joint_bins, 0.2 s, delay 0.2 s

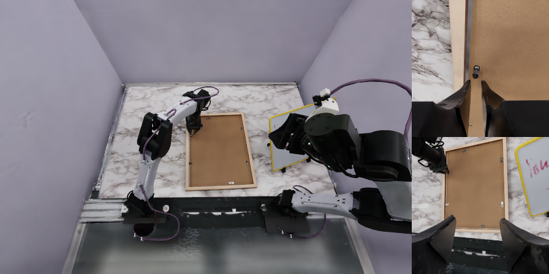R joints 63 60 102 -87 40 54, 155 -189 387, 81 21 -55, 2 -94 -33, 60. L joints -30 130 107 -64 -13 -38, 383 109 42, 18 16 -97, 15 -98 -14, 15. Camera -112 42 853, 49 -1 -87, -1 -100 0

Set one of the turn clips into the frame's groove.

128 128 128 128 128 128 177 129 130 132 129 130 146 43
